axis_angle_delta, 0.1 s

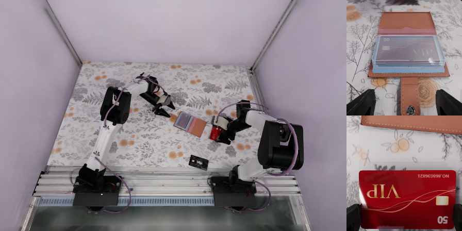R 252 -271 28, 9 38 -92, 94 -32 -4, 84. L 376 -17 34, -40 -81 -44, -90 43 1, 58. Camera -110 4 850, 49 -4 -87, 0 -100 4

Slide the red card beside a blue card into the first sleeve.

right position: 1.0 0.1 1.5; rotation: 0.41 -0.91 -0.03 2.3; gripper: 8.0
left position: 0.0 0.0 0.0; gripper: 5.8
